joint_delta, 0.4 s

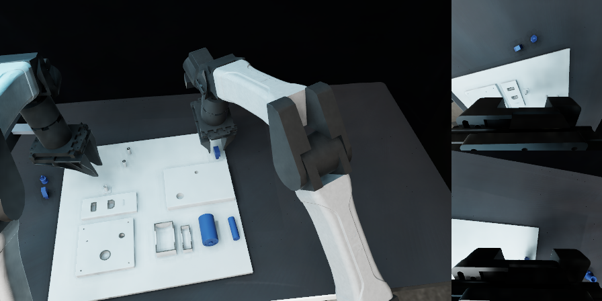R joints 22 137 118 -52 5 14, 466 -65 35, 33 4 -94, 13 -99 1, 31. L joints 1 123 106 -74 6 -77, 399 196 94, -2 -9 -100, 98 -21 0, 26. Camera -115 0 707, 64 -10 -76, -15 -99 0

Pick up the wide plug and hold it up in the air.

R499501491515499503499 L500500500500500500501
